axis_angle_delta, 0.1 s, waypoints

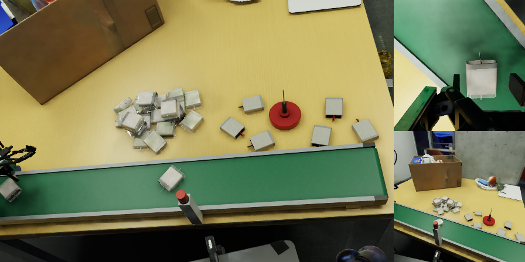R 541 418 75, -1 -2 -100, -67 75 -1, 64. Camera 109 -225 871, 53 16 -84, -6 -97 -22

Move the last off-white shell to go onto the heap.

position: 0.2 0.2 -2.2; rotation: 0.34 -0.17 0.93 2.4; gripper: 6.4
